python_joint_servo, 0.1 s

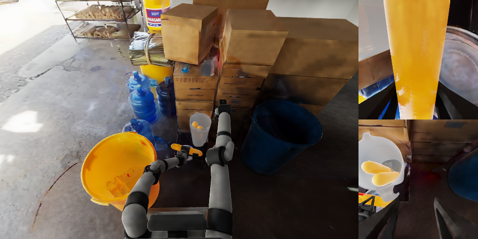R joints -94 5 -17 -3 28 63 -13, 618 -295 613, 52 -9 -85, -11 -99 4, 52. L joints -57 -7 -94 -43 8 24 0, 591 -71 279, 71 -25 -66, -62 22 -75, 46. Camera -94 -10 1414, 67 -1 -74, -3 -100 -1
right.servo_j([-1.633, 0.088, -0.293, -0.049, 0.495, 1.091, -0.235])
right.gripper.move(0.052)
left.servo_j([-1.001, -0.117, -1.647, -0.753, 0.137, 0.413, -0.002])
left.gripper.move(0.046)

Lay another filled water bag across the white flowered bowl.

right.gripper.move(0.051)
left.servo_j([-1.000, -0.114, -1.647, -0.753, 0.139, 0.408, -0.008])
left.gripper.move(0.045)
